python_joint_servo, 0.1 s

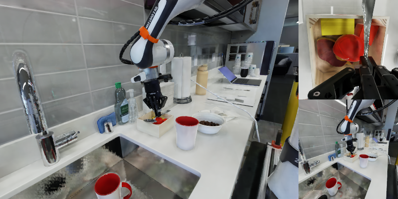R joints 7 18 -11 -125 1 131 -100, 498 -42 85, -22 -2 -98, -97 -8 22, 7. Camera 100 446 372, 64 -70 -32, -74 -67 -4
arm.servo_j([0.117, 0.309, -0.186, -2.190, 0.024, 2.281, -1.744])
arm.gripper.move(0.007)

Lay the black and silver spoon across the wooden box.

arm.servo_j([0.108, 0.320, -0.180, -2.193, 0.039, 2.305, -1.751])
arm.gripper.move(0.000)
